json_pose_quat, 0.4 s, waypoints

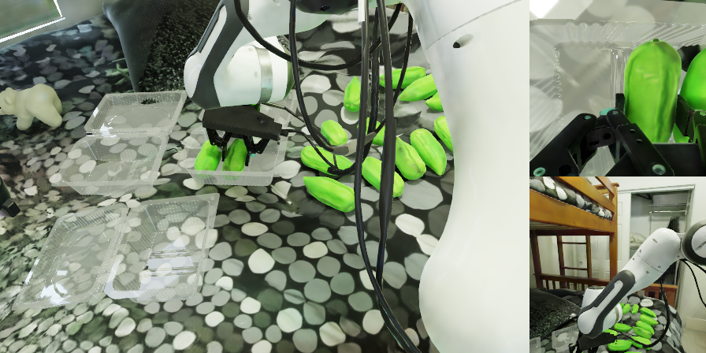R 551 413 34, 0 21 -98, 1 98 21, 47. Camera -250 176 724, 72 16 -67, 13 -99 -10
{"arm": {"position": [0.551, 0.413, 0.034], "rotation": [0.001, -0.005, -0.994, -0.108], "gripper": 0.047}}

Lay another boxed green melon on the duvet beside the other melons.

{"arm": {"position": [0.548, 0.411, 0.117], "rotation": [0.004, -0.005, -0.995, -0.104], "gripper": 0.007}}
